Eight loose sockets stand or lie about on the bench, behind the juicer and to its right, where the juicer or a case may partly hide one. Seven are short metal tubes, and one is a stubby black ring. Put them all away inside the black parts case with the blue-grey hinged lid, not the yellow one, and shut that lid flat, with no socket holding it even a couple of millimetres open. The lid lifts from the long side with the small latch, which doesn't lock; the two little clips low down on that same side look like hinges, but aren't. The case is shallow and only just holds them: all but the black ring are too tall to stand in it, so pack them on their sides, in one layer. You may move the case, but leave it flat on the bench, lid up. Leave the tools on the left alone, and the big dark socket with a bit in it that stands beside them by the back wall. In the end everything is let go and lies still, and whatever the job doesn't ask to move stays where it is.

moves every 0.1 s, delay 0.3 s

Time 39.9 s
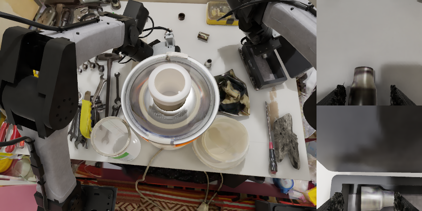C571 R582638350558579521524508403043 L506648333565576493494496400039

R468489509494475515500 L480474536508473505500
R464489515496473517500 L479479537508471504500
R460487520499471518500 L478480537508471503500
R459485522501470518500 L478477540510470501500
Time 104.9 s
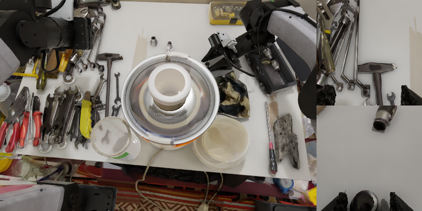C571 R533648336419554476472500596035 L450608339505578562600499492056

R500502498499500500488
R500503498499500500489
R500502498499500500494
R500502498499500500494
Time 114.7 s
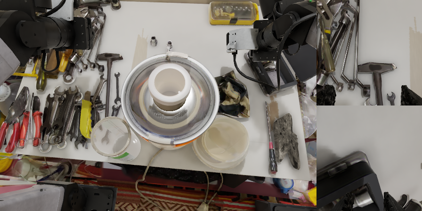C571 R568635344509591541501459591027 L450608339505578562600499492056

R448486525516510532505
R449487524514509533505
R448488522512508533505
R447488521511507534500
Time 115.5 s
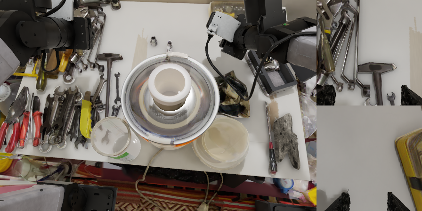C571 R545634353475576561541451577033 L450608339505578562600499492056

R448491505504501535500
R448489502503500535500
R451488499502499534500
R456487498502498531500
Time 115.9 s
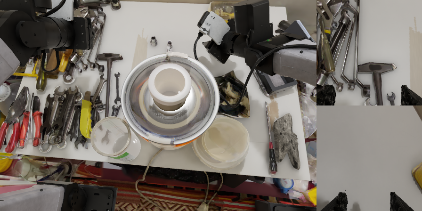C571 R534637354459566563556463574037 L450608339505578562600499492056

R462487497502498527500
R471486500502498520500
R475487499502497518500
R477488498502497516500
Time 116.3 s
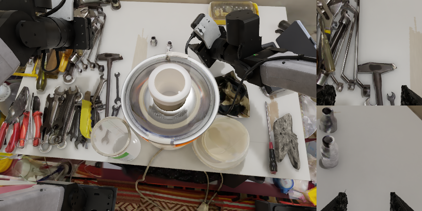C571 R523638352444554563564480574037 L450608339505578562600499492056

R479491496501497515500
R479494495501497513500
R479494495501497513500
R479494495501497512500
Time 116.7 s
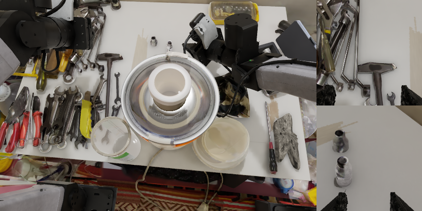C571 R519636351437546562566489575037 L450608339505578562600499492056

R480494495501496512500
R483494497501497510500
R486494498502497508500
R488494499502498506500
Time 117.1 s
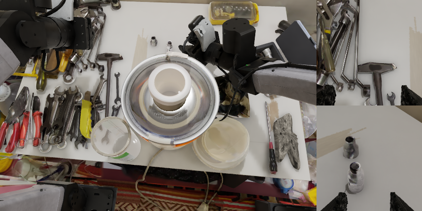C571 R516636350433542561566496575037 L450608339505578562600499492056

R489495499502498505500
R489495499502498505500
R489495499502498505500
R491496499502498504500
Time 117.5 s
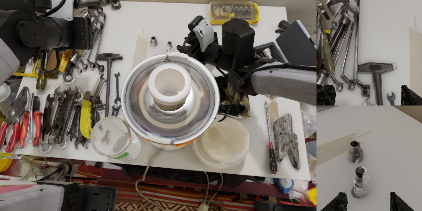C571 R514636349431540560565498576037 L450608339505578562600499492056

R494496500502499503500
R497496501
R499497502
hold
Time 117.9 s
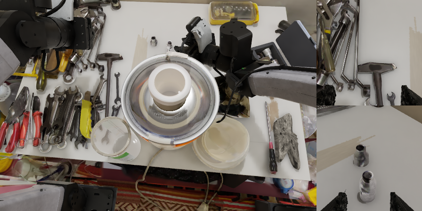C571 R512636349429538559564500577037 L450608339505578562600499492056

hold
hold
hold
hold
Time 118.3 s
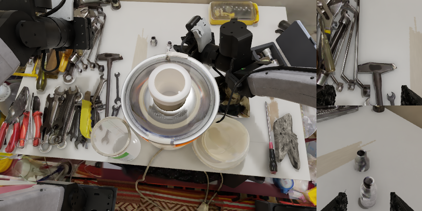C571 R512635349428536560564500577037 L450608339505578562600499492056

R494509506
R489516510
R486519513
R486513514
R489503514503501501500
R491497515504502502500
R494496514504502502500
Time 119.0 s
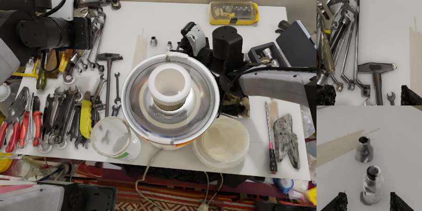C571 R509643350428539557563501578037 L450608339505578562600499492056

R495496513504502501500
R495497511503502501500
R495497511503502501500
R495497511503503501500
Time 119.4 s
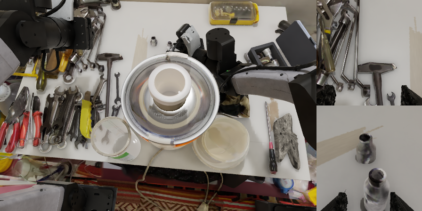C571 R506646352427538557562501578037 L450608339505578562600499492056

R496498511503503501500
R498496510503503500500
R499493510503503500500
R500491509503503500500
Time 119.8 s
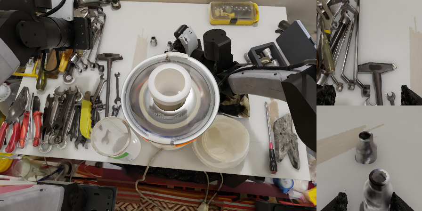C571 R504649353427538557562502579037 L450608339505578562600499492056

R500491509503503500500
R501492508503503500500
R501492508503503500500
R501493507502503500500
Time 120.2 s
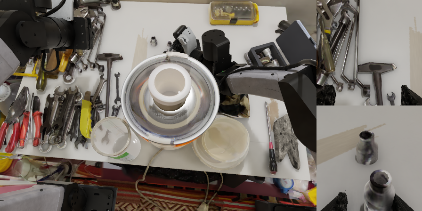C571 R504649353427537557562502579037 L450608339505578562600499492056

R501495506
R501497504
hold
hold
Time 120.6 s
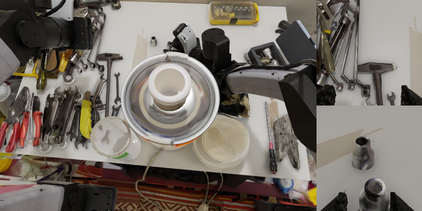C571 R504648354427536558563500578037 L450608339505578562600499492056

hold
hold
R500501499500499500494
R500501499500499500494
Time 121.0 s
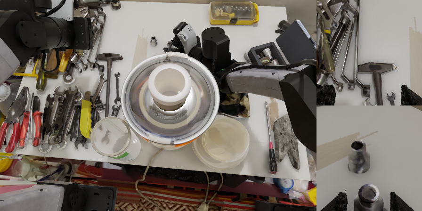C571 R504647355428536560564500577037 L450608339505578562600499492056

R500501499500499500488
R500501499500499500488
R500501499500499500488
R500501499500499500488
R500501499500500500489
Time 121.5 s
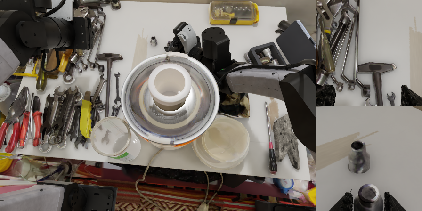C571 R504647355428536560564500577025 L450608339505578562600499492056

R500501500500500500494
R500501500500500500494
R499478501500500500494
R499454502500500500504
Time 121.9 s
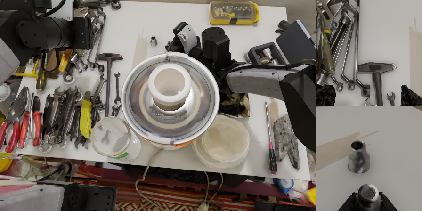C571 R504647355428536560564500577019 L450608339505578562600499492056

R503434503499501499500
R508415503498503499500
R507419505
R520434508499507498500
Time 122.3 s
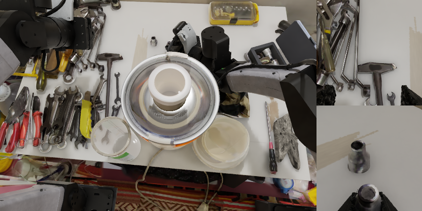C571 R504646355429538559564501577019 L450608339505578562600499492056

R534460510494511494500
R536480508491512492500
R546484509490515491500
R549479508490516491500
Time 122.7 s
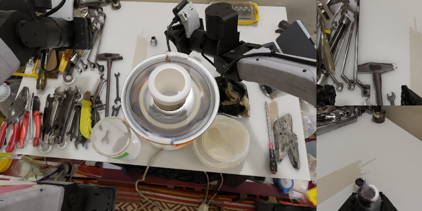C571 R504629356430540559565501576019 L450608339505578562600499492056

R540471505493513493500
R542466504494514493500
R546468501493515492500
R540471500494513493500
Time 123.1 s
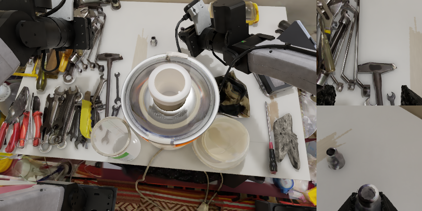C571 R516634358442555560574504568019 L450608339505578562600499492056

R545473497492514492500
R548475494491514491500
R543474493492513492500
R546473490492513491500
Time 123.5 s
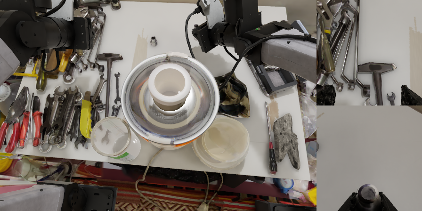C571 R527634359454565560581503559019 L450608339505578562600499492056

R549472487491514490500
R544473485492512491500
R547473482491513490500
R549475479490513489500
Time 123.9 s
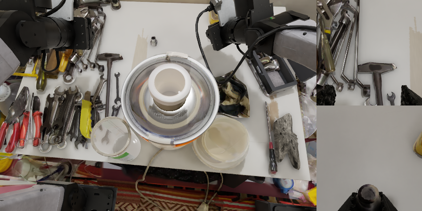C571 R538635357467575557587501550019 L450608339505578562600499492056

R545475479491512490500
R547476476490512489500
R549478472489512489500
R544477474490511490500
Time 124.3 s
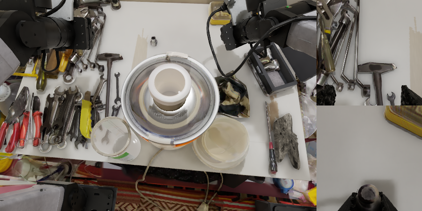C571 R549635354480584550591497541019 L450608339505578562600499492056

R545478470489511489500
R546479467487511488500
R541479468489510489500
R543481465487510488500
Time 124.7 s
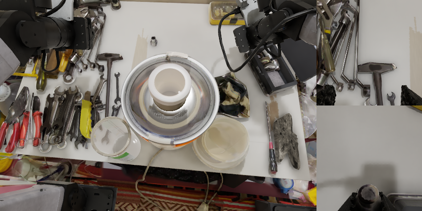C571 R560636349492591541594493534019 L450608339505578562600499492056

R545482462485510487500
R540481465487508488500
R540484463486508487500
R538488461484507487500
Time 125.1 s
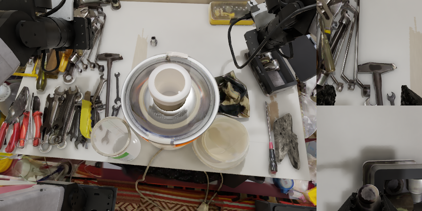C571 R570636343503595530595488528019 L450608339505578562600499492056

R536488461484507488500
R530488467487506490500
R528491469487505491500
R525492469487505491500
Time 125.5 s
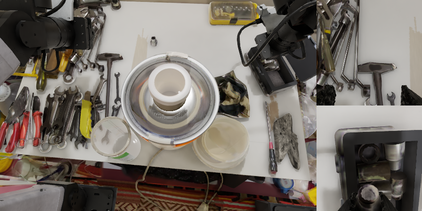C571 R578636337513597520595482525019 L450608339505578562600499492056

R524493471487504491500
R523494472488504491500
R521496472488504492500
R521497473488504492500
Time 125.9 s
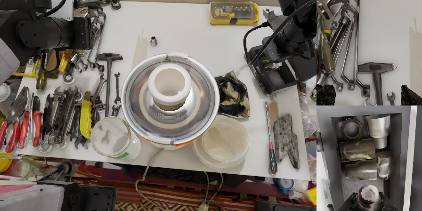C571 R583635333518598513595479523019 L450608339505578562600499492056

R521498473487504492500
R521498473487504492500
R519497474488503493500
R516495476490503494500
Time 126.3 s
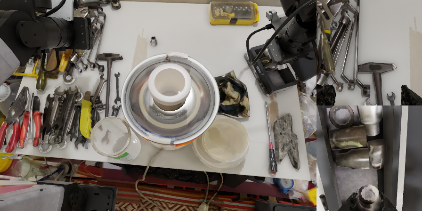C571 R586635331521597509595477522019 L450608339505578562600499492056

R514495478491502494500
R514495479491502494500
R514495479491502494500
R513495479491502494500
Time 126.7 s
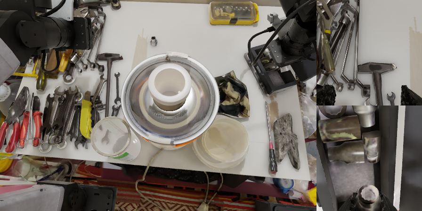C571 R587635330523597505595477522019 L450608339505578562600499492056

R511495481492502495500
R508495484494502497500
R505496488495501498500
R503497491497500499500
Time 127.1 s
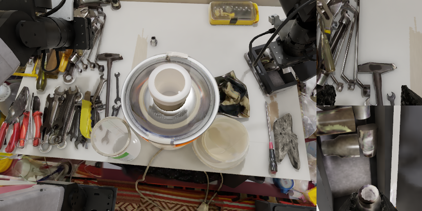C571 R589635328525597503594475522019 L450608339505578562600499492056

R501498495
R500498498
R499498499
hold
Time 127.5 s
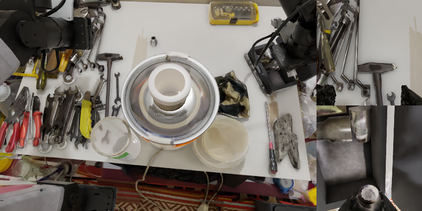C571 R591634325528596498594473522019 L450608339505578562600499492056

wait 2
R500510500501500499500
R500518499501501498500
R500525500501501497500
R499521504503501498500
R499519508505501497500
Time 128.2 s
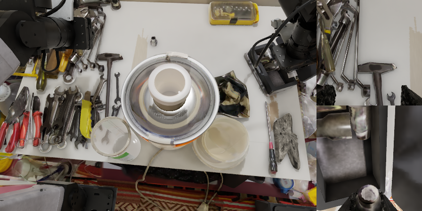C571 R591635324529596496594473522019 L450608339505578562600499492056

R498519509505501497500
R498519508504500497500
R497519508504500497500
R496519507503500498500
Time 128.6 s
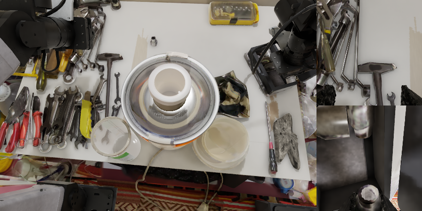C571 R592640322531595495593471521019 L450608339505578562600499492056

R496522506503500499500
R496525505
R496527505
R496527505
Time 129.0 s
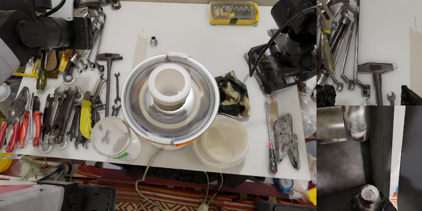C571 R593641322534594497592467521019 L450608339505578562600499492056

R494527505501501503500
R493526505501501503500
R493526505501501503500
R494526505501501503500
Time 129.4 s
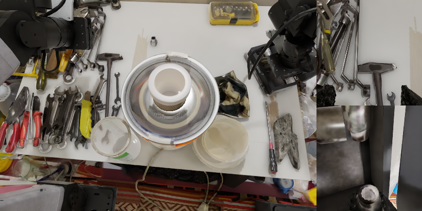C571 R593641322537593498591464522019 L450608339505578562600499492056

R494526505501501503500
R494526505501501503500
R494526505501501503500
R493526505501501503500
R494526505501501503500
R494526505501501503500
R494527505501501503500
R494526505501501503500
R500500500500500500500
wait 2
R499501502
R497499504501501502500
R495497507502501504500
R494498510502501504500
R492500512502501504500
R492507508500501504500
R493514504498501503500
R494521500497501503500
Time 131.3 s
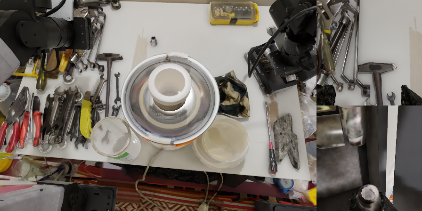C571 R592639325536593501591464521019 L450608339505578562600499492056

R494523500497501503500
R494520500498501503500
R494522500498501503500
R494524499498501503500
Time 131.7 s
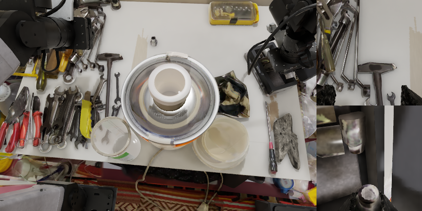C571 R592639326536593501591464520019 L450608339505578562600499492056

R494524499498501503500
R495525499499501503500
R495524500499500504500
R495523500499500504500
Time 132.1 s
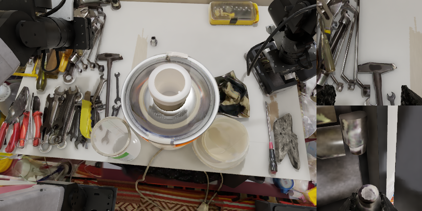C571 R592641325536593501591464520019 L450608339505578562600499492056

R494520502500500504500
R495518502500500503500
R495517502499500503500
R495516501499500503500
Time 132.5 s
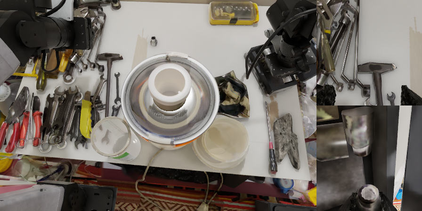C571 R592643325536593500591464520019 L450608339505578562600499492056

R495515501499500503500
R495515501499500503500
R495514501499500503500
R497510500
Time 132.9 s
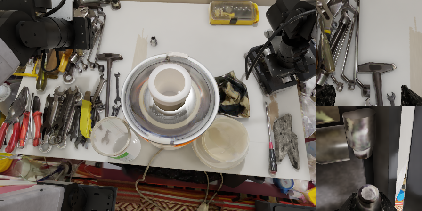C571 R592644325536593500591465520019 L450608339505578562600499492056

R498505500
hold
hold
hold
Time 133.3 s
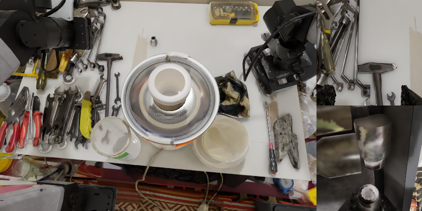C571 R591648325534594499592467520019 L450608339505578562600499492056

hold
R502499498
R503499495
R503499496500500500514
R502496499501500500507
R501495500
